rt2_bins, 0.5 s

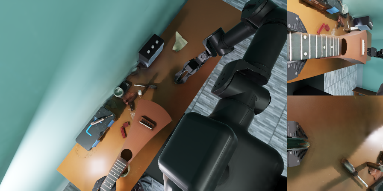R 168 -372 31, 17 52 -84, 95 -32 -1, 19. L 202 318 158, -2 -87 -50, -100 2 0, 51. Camera 192 13 1041, 11 -18 -98, -85 -53 0

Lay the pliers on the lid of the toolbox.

0 130 130 145 128 128 128 255 128 128 128 128 128 128 232
